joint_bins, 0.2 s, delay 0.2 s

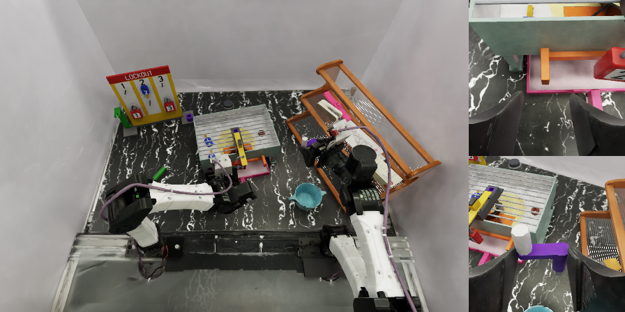R joints 2 36 39 -12 -25 -3, 265 -223 273, 87 46 -15, 47 -88 -1, 57. L joints -70 92 53 -32 -64 -70, 232 69 100, 89 18 -42, 20 -98 1, 54. Camera -192 2 962, 51 2 -86, 1 -100 -2

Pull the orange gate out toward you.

128 128 128 128 128 128 45 131 129 127 136 129 134 101
